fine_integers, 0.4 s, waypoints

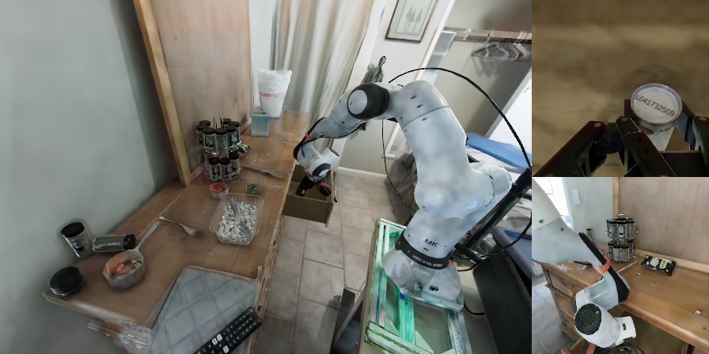R 500 -341 71, 39 10 -91, -24 97 0, 41. Camera 238 599 817, 37 -75 -55, -88 -47 6
49967,-34077,7138,-3321,27067,752,4121

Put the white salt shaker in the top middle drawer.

49960,-34227,7144,-3288,27083,686,2977
